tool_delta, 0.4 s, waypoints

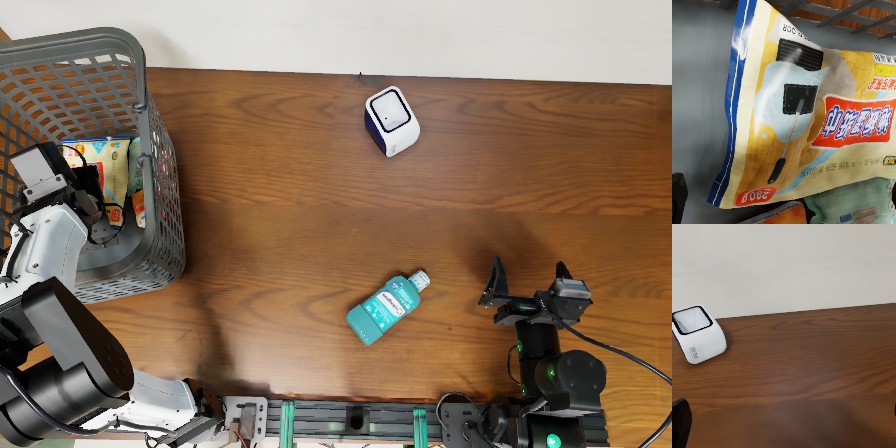R 313 630 165, 9 9 99, 100 3 -9, 97. L -440 706 290, -38 85 37, -20 -46 86, 96. Camera 819, 1 94 35, 100 -1 0

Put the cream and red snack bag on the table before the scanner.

R500500500500500500500 L508504562501511500501
